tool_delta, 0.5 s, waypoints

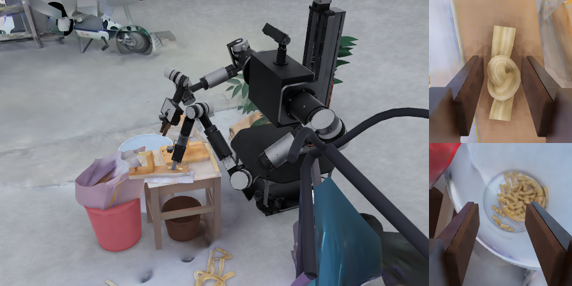R -266 1060 1650, -41 89 -21, -45 0 89, 30. L -180 1036 1338, -31 95 3, 10 0 100, 24. Camera 1529, 0 56 83, 100 0 0

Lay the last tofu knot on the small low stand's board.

R500500500500500500501 L500500489500500500506
